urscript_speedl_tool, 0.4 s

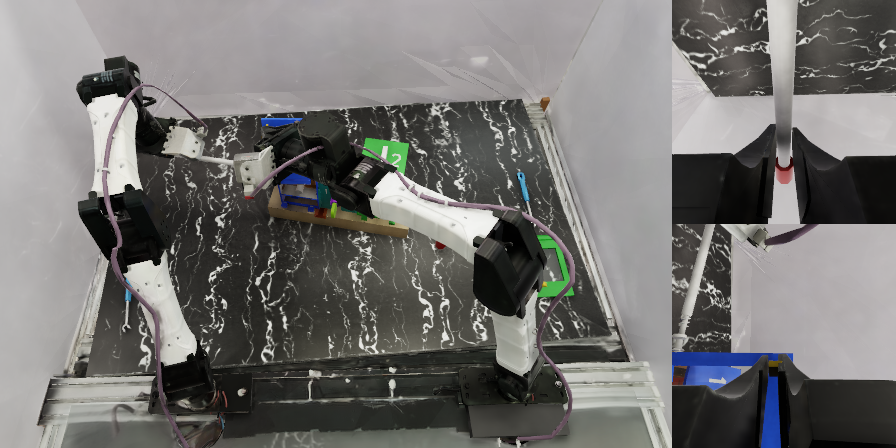R -150 648 582, -84 20 51, -1 -93 36, 9. L -422 770 653, 3 97 25, -19 25 -95, 11. Camera 967, -2 86 51, 100 3 0

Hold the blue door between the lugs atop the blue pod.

speedl(in_tool([-0.013, 0.007, 0.012, -0.04, -0.14, 0.04]), a=5) # right
rq_move(255) # right
speedl(in_tool([0.000, 0.000, 0.000, 0.00, 0.00, 0.00]), a=5) # left
rq_move(255) # left
